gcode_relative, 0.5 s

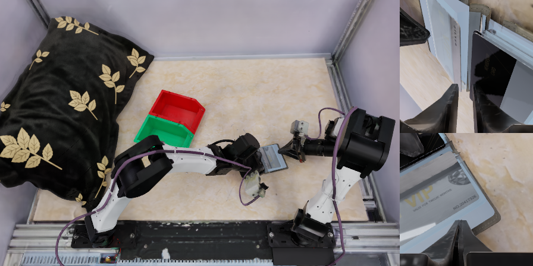R 290 -286 21, 27 89 -38, 96 -30 -2, 0. L 262 -200 33, 19 -68 -71, -21 68 -71, 12. Camera -161 -34 953, 49 4 -87, 0 -100 -4

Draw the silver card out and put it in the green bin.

T1 G91 G1 X1.6 Y0.9 Z-1.1 A-0.2 B-0.6 C0.3 S0.0
T2 G91 G1 X0.8 Y-1.4 Z-1.8 A0.0 B-0.2 C-0.2 S13.0
